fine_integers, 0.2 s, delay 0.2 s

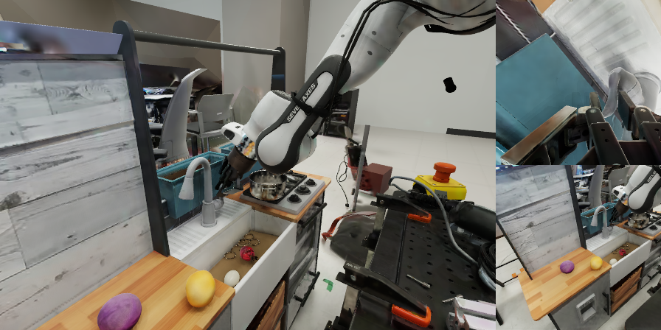R 784 -82 200, 55 9 -83, -72 57 -41, 25. Camera 299 455 542, 55 -76 -34, -81 -58 0
78408,-8237,20015,-12261,22628,-2487,2497

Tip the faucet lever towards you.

76029,-7971,19736,-12104,22535,-2446,2521
